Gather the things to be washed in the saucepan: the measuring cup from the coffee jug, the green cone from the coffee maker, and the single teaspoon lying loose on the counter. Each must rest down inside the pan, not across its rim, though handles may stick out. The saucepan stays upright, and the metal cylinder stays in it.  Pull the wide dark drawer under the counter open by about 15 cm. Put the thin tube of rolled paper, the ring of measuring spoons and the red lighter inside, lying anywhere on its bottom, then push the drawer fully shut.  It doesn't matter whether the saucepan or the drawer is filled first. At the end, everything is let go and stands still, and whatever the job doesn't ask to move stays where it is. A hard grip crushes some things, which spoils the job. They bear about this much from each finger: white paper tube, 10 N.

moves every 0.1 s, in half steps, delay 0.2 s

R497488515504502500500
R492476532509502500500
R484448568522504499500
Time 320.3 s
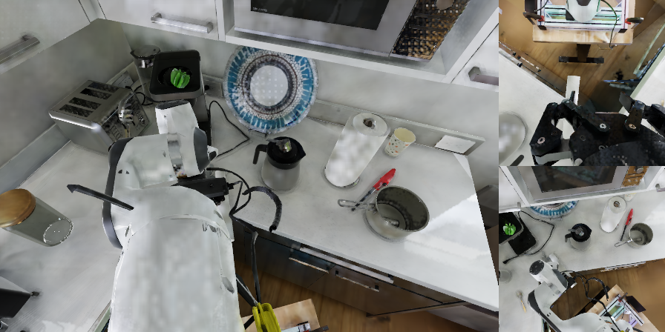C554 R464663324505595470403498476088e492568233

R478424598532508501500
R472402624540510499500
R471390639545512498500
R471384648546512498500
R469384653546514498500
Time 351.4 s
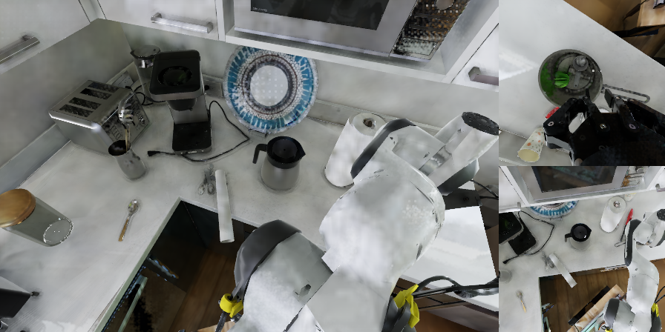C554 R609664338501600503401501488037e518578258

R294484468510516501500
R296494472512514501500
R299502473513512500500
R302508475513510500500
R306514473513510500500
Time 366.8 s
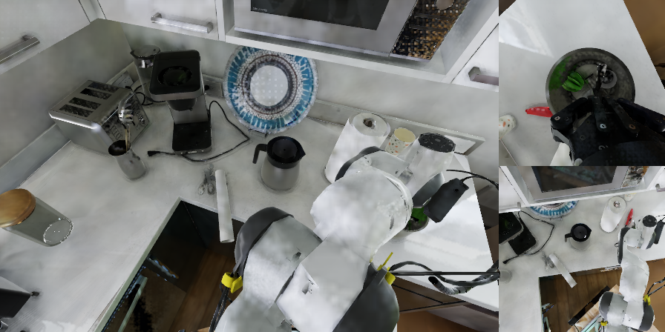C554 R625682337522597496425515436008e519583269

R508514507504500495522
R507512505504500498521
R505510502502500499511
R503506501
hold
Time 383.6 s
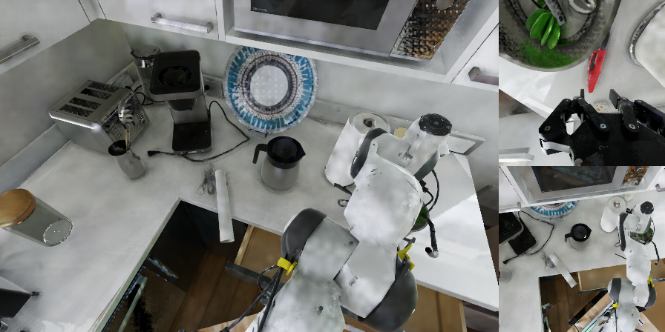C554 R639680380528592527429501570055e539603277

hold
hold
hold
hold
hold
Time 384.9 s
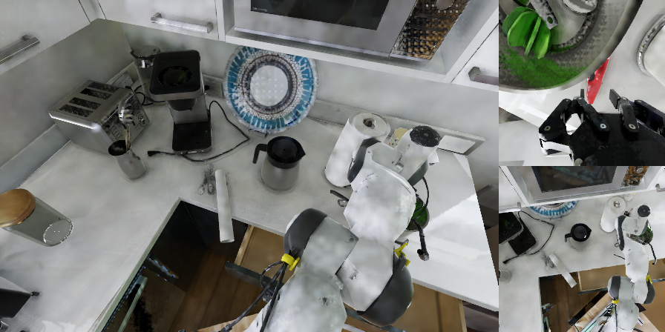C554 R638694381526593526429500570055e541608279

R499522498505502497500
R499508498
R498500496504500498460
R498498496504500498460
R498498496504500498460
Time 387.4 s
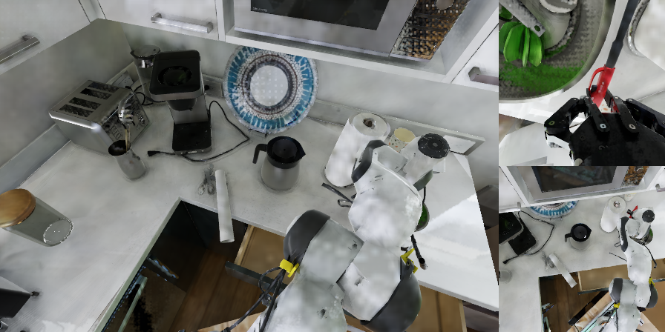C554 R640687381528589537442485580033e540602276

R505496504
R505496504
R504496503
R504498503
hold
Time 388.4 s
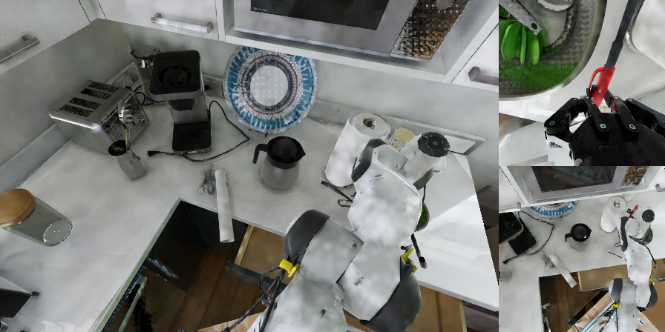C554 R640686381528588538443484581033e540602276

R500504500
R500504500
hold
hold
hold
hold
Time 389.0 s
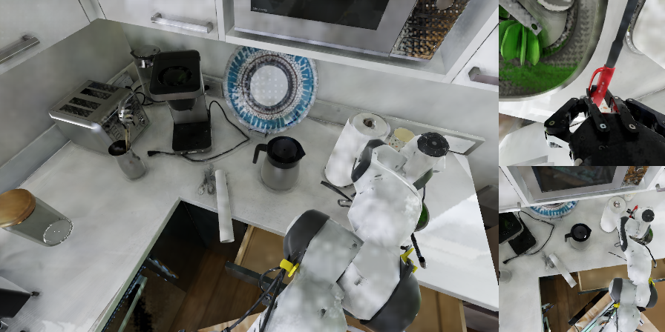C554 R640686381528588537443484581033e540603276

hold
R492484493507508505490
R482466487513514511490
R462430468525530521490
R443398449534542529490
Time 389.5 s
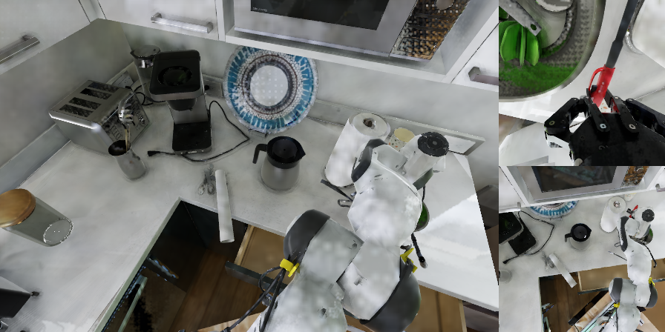C554 R640686381528588537445483582033e540602275

R433382406529550528490
R428380368519552526490
R434398333503550519490
R438420311490546515490
R440448298479542511490
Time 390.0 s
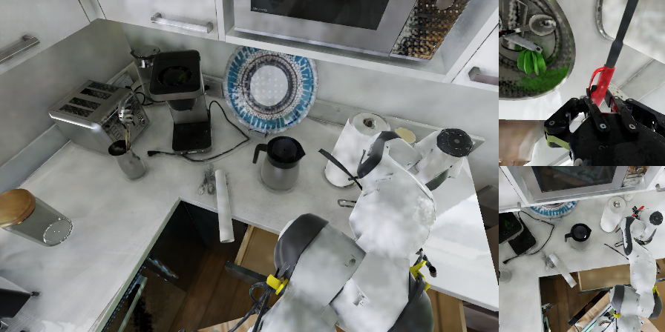C554 R637668373528586542471466590033e533591268

R438468294473540510490
R430496299477538512490
R422516306480536513490
R411544316485534515490
R404560322490532515490
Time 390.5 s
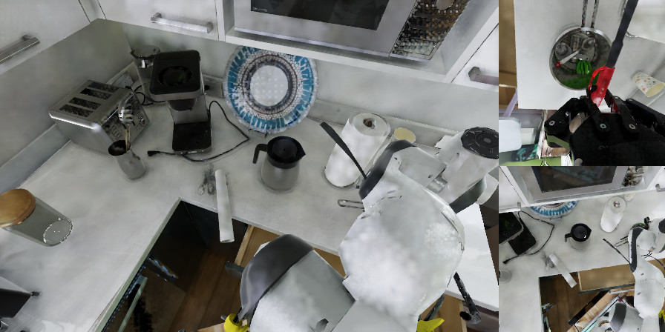C554 R633658338532592521500478598033e521576253

R403576330492528515490
R405584333492524515490
R416590336492520514490
R425594341490518510490
R438598347489516508490
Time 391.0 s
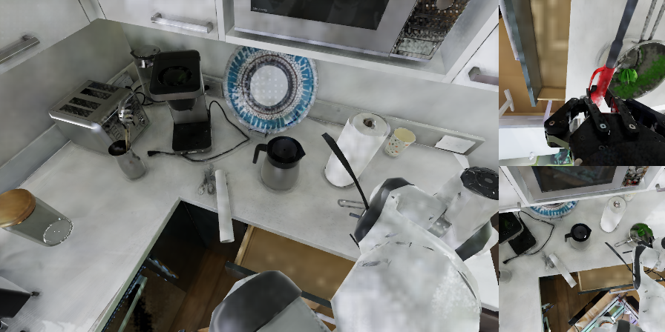C554 R624667310527596506521488597033e513571241

R448602358490512507490
R472602390496508505490
R495602419499504503490
R515600453
R532600471
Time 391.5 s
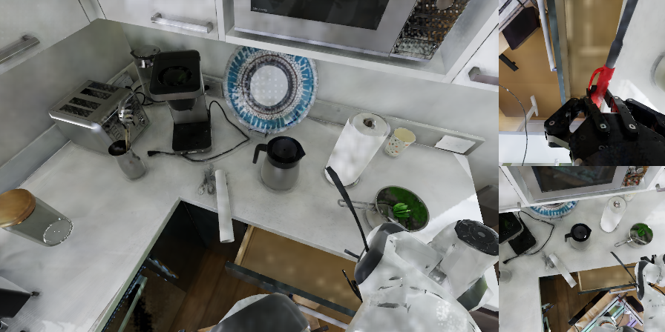C554 R618686279520598492534500594033e511570235

R541602483503494501490
R547602486504494500490
R553598489504494500490
R560596488504494500490
R560594488504494500490
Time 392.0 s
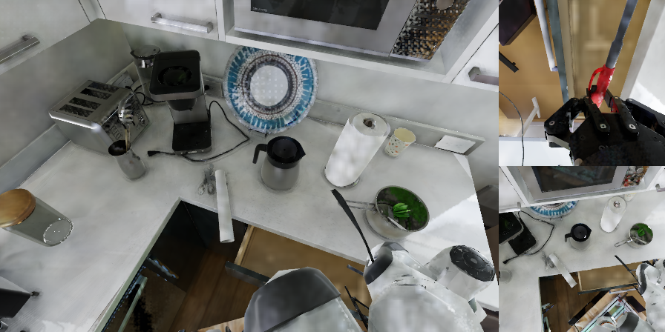C554 R624702272520598491536501593033e521574242

R560594488504494500490
R556590490504494500490
R553586492504494500490
R549578494506496499490
R546572493506496499490
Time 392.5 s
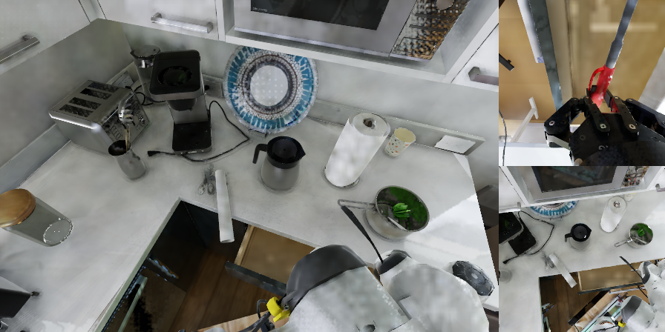C554 R634718268519598491535502594033e534582251

R545568494506496499490
R542566493506496499490
R538564495506496499490
R535564497506496499490
R525560500506496499490
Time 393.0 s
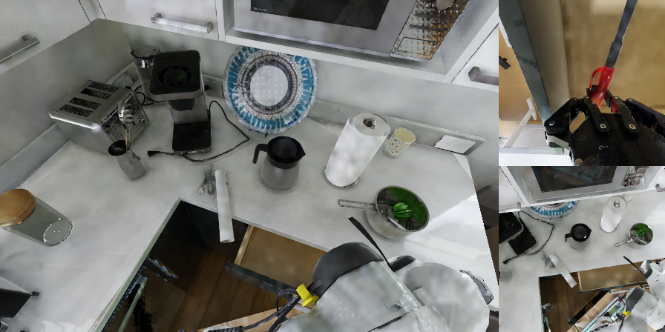C554 R642730265519598490535502594033e544591255

R515554503506496499490
R507538505508496498490
R501522506508496498490
R498510505508496498514
R498502505508496498511
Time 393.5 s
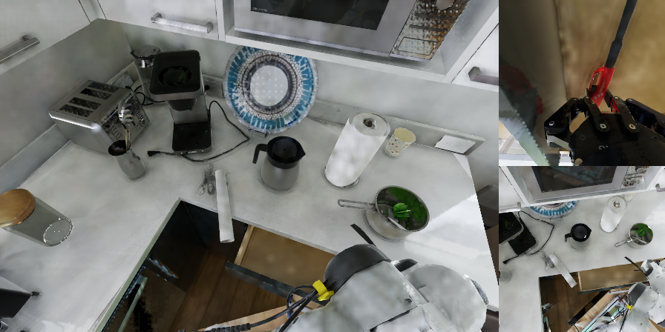C554 R646739264519598490535503594033e551598256

R497502504508496498511
R496502505506496499500
R494502501
R491502500
R490502499
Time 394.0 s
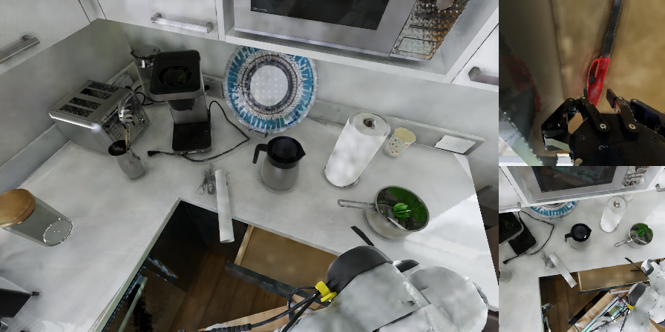C554 R647740265519598492534501594044e552598256

R490502499
R492500498
R495498498
R497496499
R498494501
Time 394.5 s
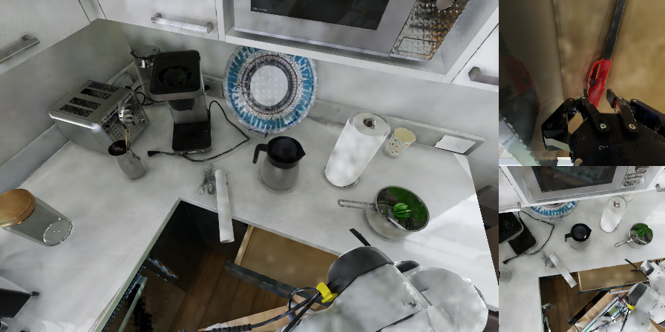C554 R646741265520598493533500594044e552598256

R498494501
R498494501
R498496501
hold
hold
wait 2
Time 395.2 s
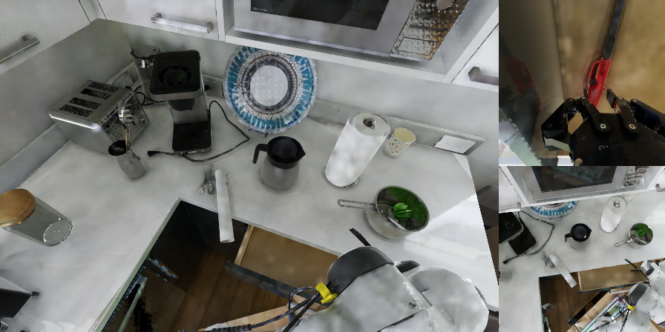C554 R646740265520598494533500594044e551597255

R494484501
R488466504
R482448505
R475434504
R457424505
R445418507
R429412511
R419410514
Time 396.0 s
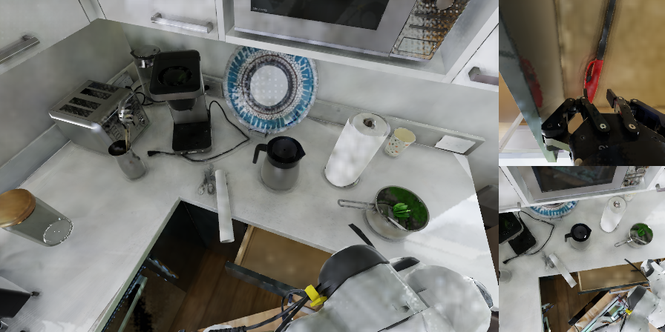C554 R644731267521598495532498595044e545592254

R401398519
R389386522496504502500
R377374526
R372366528
R359384538497490504521
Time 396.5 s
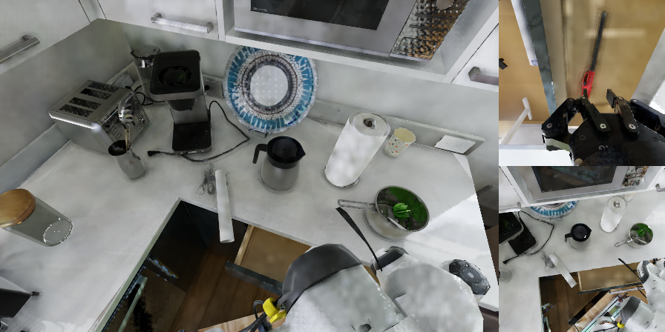C554 R630714273520598495531499595044e530579249

R349406545494476506521
R343434554492460507517
R342456561489450506508
R344466564488442507500
R348472564488438507500
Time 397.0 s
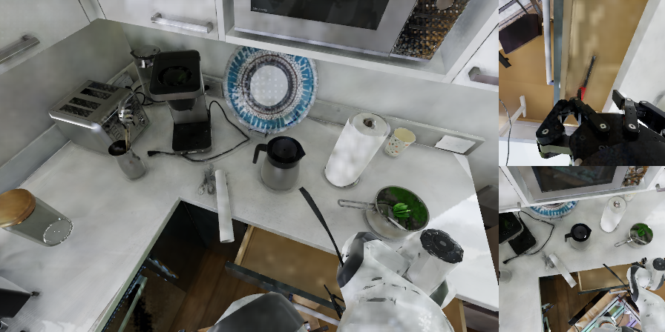C554 R604696284517598496517501599065e509569234

R353470564488436507500
R357468564489436506500
R360468565489434506500
R359468567492434507500
R358468570492436507500
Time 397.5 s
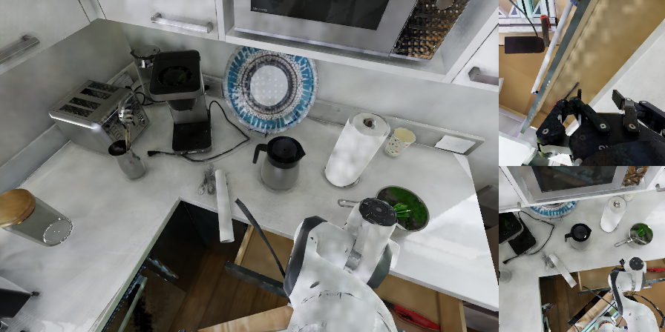C554 R573692300513599497476506597065e498568224

R356470574493436508500
R357470576493436508500
R358470577493436508500
R360470581493436508500
R361468584493436508500
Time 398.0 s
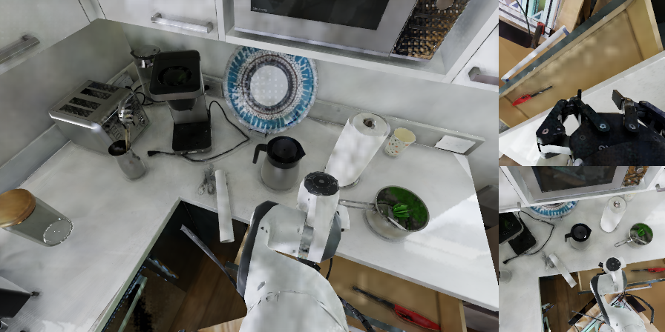C554 R543688314510599499437507577065e495568218

R362466589493436508500
R364468592493436508500
R364472597492436507500
R364476601492436507500
R361478605492436507500
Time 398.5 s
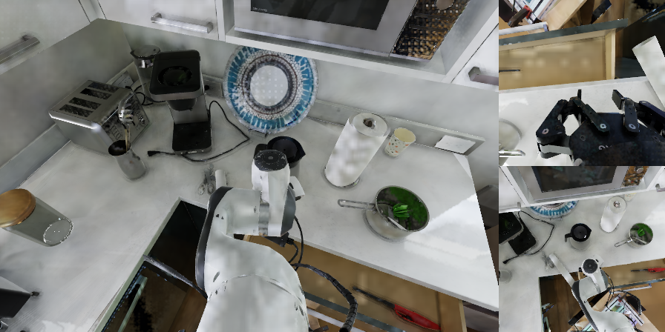C554 R514682328506600502410504543065e495568219

R359480606492436507500
R367482604494440506500
R375484600493444504500
R403488585493456504500
R425490571493466504500
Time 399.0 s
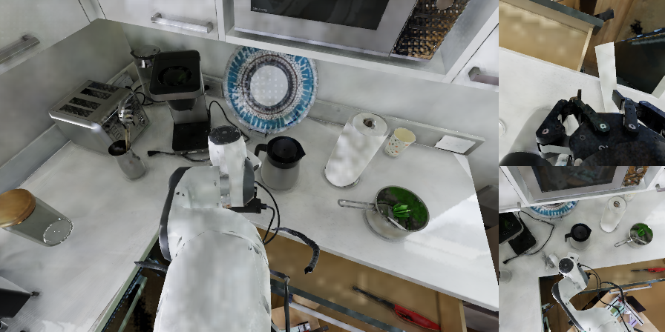C554 R486678343501600503400501502065e494568229

R458496552494480501500
R483498539494490501500
R496498527
R501498522
R502498520
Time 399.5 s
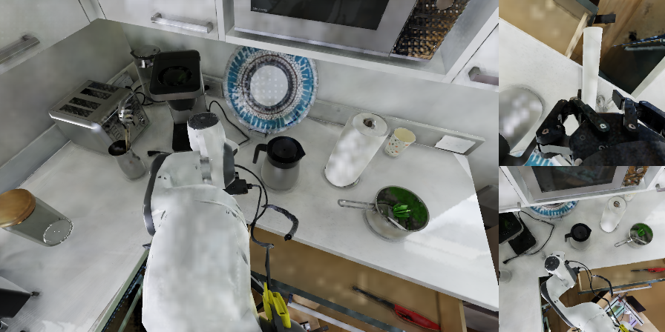C554 R474677350499600502401500483065e492568238

R502498520
R502498520
R501500515
R502502508
R502500504
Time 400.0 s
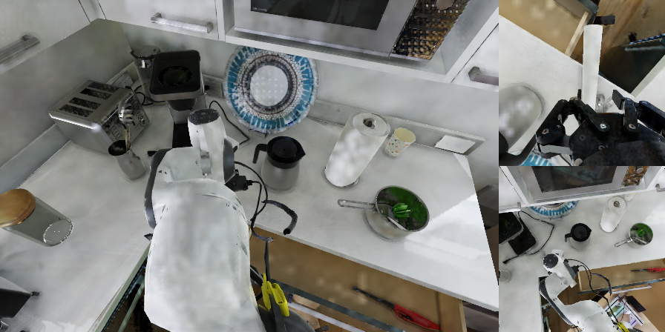C554 R474676352499600500401499483065e492569240

hold
R500498496
R500498496
R500498496
R500498496
R500498496
R500498496
R500498496
R500498496
R498514505
R499530514
R497556529
R496580548
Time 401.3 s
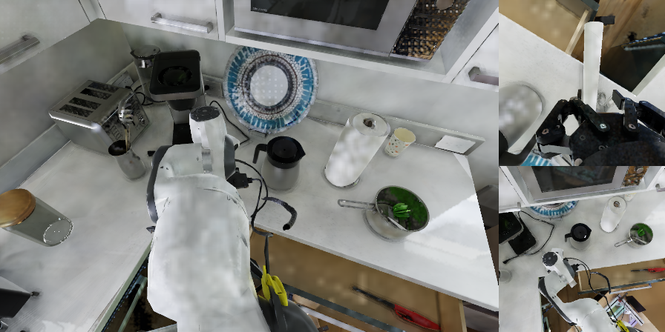C554 R474676354499600499401499483065e492569243

R494594560
R493598567
R494588569
R495578566
R496562559
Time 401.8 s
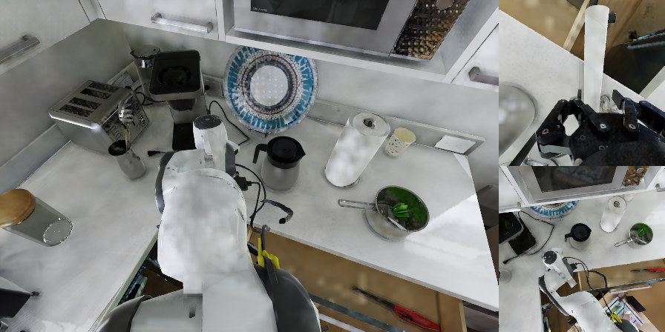C554 R474688358499600498401499483065e491571251

R497550554
R499534544
R498522535
R500514530506500499478
R500510525506500499478
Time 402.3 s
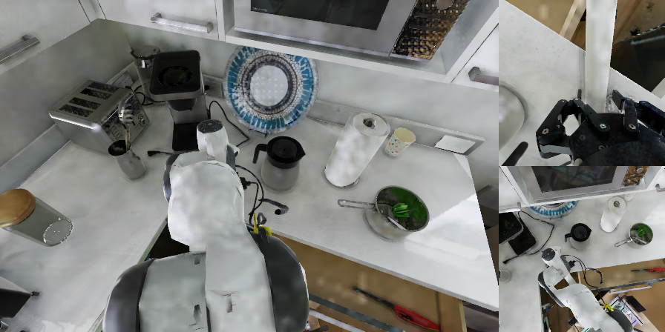C554 R473697363499600498401498484065e490575261

R501510522505500497482
R503510521504500498492
R502510517
R503508514
R506506494
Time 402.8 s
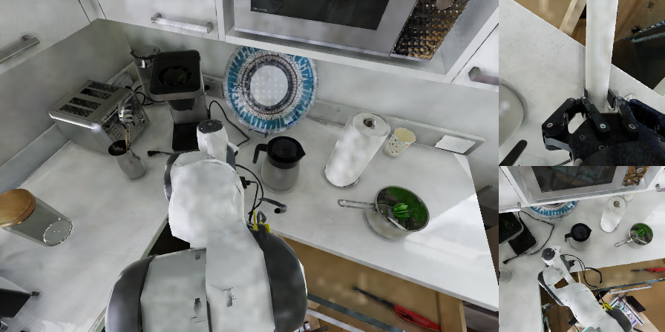C554 R472698365498600499401498484043e490576262

R509502475
R511498453
R514496438
R515492423
R516488416
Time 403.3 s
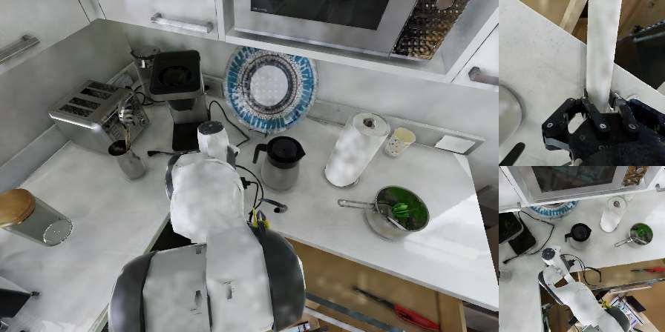C554 R473700365499600499401499483043e489576262

R516486416
R516486416
R515490431
R511496444
R510502456
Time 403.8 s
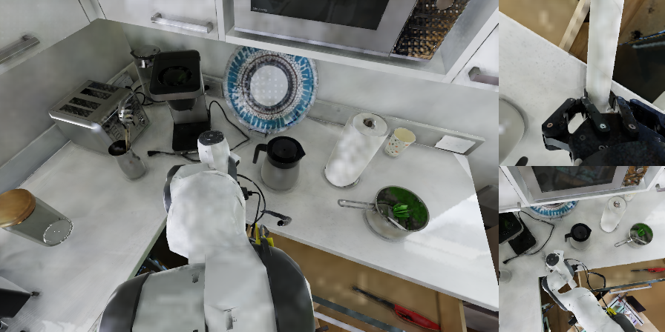C554 R474700356499600499401499483043e490573256

R508506464
R509508466
R507510467
R507506471
R506500474
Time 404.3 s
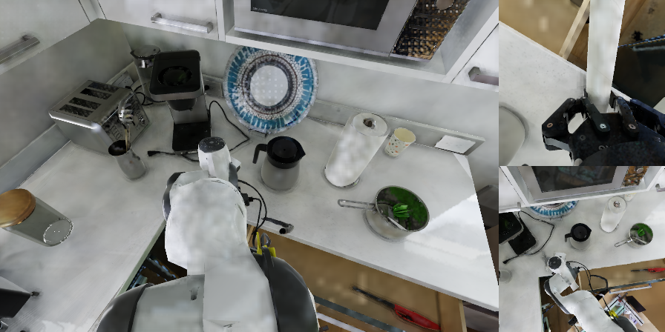C554 R475702352499600499401499483043e491572253

R506496478
R506494478
R506494478
R506494478
R505478484
